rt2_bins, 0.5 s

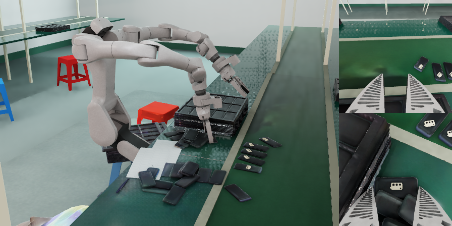R 537 90 14, 18 9 -98, 43 -90 0, 112. L 675 336 193, 71 -4 -70, -6 -100 0, 60. Camera 953 -1671 799, -32 88 -34, 94 34 0

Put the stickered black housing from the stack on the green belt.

0 128 123 133 134 115 128 27 128 128 128 128 128 128 127
